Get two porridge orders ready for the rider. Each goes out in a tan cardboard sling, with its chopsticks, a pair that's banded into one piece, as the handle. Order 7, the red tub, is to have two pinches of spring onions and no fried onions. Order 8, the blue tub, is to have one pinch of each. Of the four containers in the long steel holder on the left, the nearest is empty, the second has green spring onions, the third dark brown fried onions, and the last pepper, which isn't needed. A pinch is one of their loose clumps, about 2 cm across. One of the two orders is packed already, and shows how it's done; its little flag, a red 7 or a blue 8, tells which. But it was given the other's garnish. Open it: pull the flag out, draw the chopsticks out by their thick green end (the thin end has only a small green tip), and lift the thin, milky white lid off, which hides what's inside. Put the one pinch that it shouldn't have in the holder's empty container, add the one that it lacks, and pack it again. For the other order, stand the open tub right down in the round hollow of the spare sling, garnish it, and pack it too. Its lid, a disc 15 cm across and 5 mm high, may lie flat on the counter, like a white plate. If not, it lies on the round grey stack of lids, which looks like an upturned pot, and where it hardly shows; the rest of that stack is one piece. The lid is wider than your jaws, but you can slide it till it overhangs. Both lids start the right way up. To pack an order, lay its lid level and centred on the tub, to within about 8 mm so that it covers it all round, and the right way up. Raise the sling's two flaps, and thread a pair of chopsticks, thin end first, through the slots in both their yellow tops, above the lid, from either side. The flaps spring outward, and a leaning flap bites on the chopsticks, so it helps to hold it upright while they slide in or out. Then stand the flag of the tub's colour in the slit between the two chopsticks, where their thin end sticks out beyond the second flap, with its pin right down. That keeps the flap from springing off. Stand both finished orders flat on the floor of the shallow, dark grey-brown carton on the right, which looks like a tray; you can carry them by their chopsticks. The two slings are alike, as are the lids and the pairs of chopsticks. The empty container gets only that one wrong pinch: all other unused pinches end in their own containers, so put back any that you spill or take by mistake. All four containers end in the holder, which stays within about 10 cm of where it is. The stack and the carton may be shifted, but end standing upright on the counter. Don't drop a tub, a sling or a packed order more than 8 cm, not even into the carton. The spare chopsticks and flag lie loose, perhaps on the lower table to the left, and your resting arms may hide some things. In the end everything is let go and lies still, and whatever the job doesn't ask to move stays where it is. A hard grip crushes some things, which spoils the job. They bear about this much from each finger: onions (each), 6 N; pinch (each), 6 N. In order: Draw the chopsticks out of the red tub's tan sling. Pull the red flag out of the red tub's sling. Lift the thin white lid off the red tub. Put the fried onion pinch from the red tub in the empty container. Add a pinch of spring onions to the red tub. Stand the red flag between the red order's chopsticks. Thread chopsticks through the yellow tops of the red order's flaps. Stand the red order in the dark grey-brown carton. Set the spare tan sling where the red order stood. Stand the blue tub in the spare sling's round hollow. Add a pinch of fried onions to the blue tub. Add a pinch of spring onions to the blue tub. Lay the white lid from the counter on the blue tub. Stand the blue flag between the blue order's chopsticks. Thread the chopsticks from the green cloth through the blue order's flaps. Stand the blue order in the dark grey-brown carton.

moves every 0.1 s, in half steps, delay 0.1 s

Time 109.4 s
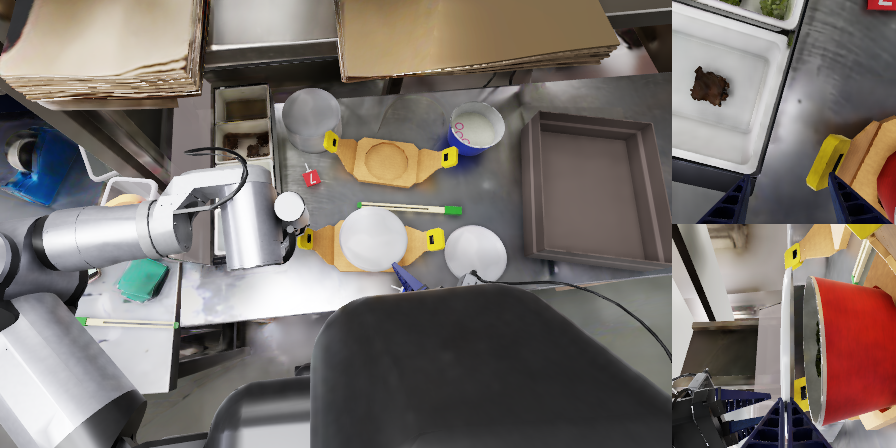C573 R531670283442501582499600498004e619628195 L471665295497597524590492543052e412589261

L478500499e481510481
L492500499e495512495
hold
hold
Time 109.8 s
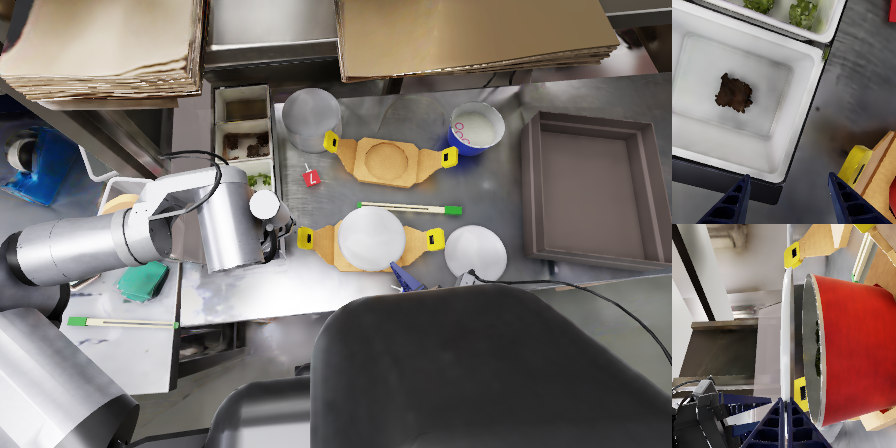C573 R530670283442502582500600498004e618629195 L468665295498597524589491544052e408589258

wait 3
R502508500502502498497
R506516501
R506520499
R504518499
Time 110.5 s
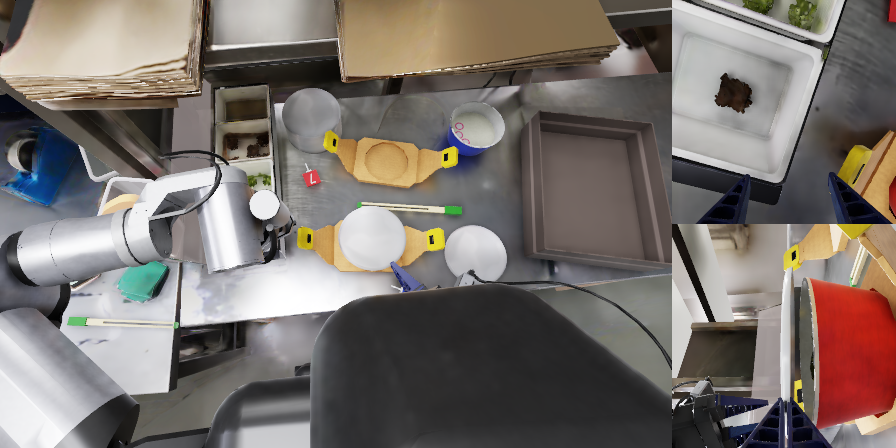C573 R531672283443501582500600499004e618630195 L468665295498597524589491544052e408589258

R500516498
R500514500
R500516500
R502520498
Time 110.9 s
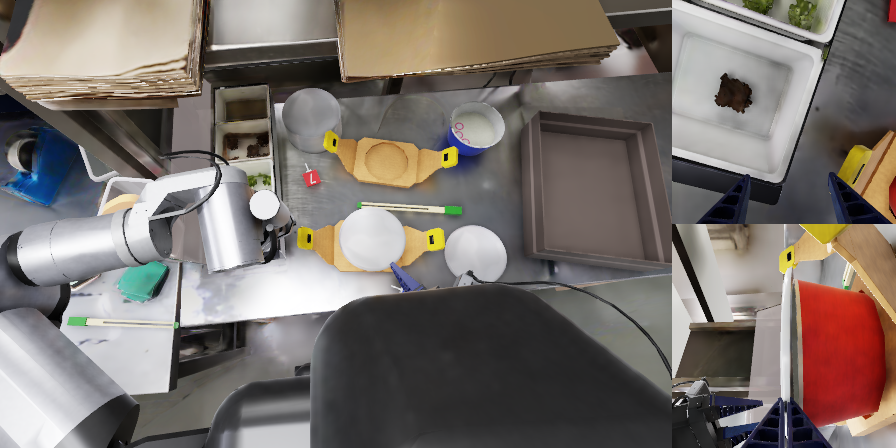C573 R531674283443500582500600500004e617631196 L468665295498597524589491544052e408589258

R503516496
R501512496
R500510498
R500508498
